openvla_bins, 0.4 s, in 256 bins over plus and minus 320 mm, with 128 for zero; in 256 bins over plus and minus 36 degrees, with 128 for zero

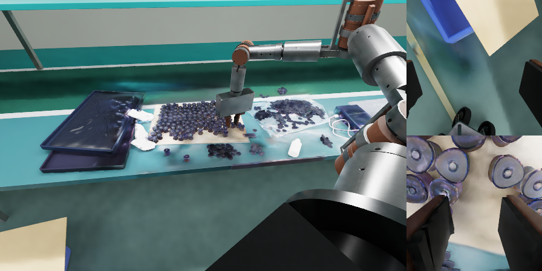R 124 -55 835, 0 73 68, 93 -25 27, 31. L -661 414 456, -16 58 80, 24 -76 60, 72. Base. Head -35 43. Camera 582, 0 -73 -68

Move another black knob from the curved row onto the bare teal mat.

151 127 130 127 127 129 108 128 128 128 128 128 128 254 128 128 127 128 128
